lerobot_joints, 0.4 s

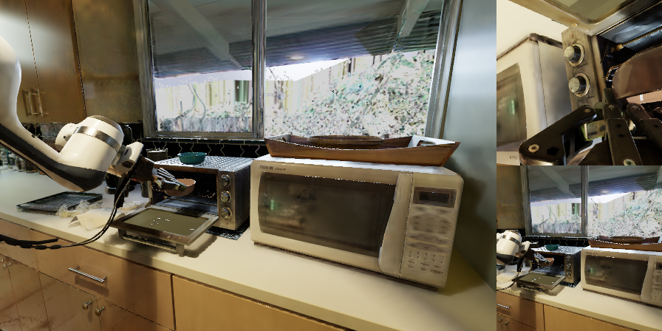R joints -10 -4 14 -131 -92 151 125, 640 -3 206, 73 -43 -54, 59 79 16, 5. Camera 128 -546 411, 86 48 -18, 49 -87 0
{"j1.pos": -9.7, "j2.pos": -4.2, "j3.pos": 14.1, "j4.pos": -131.2, "j5.pos": -92.2, "j6.pos": 151.1, "j7.pos": 124.6, "grip.pos": 6}

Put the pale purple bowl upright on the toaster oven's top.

{"j1.pos": -10.4, "j2.pos": -15.9, "j3.pos": 8.3, "j4.pos": -135.5, "j5.pos": -76.6, "j6.pos": 157.3, "j7.pos": 104.8, "grip.pos": 0}
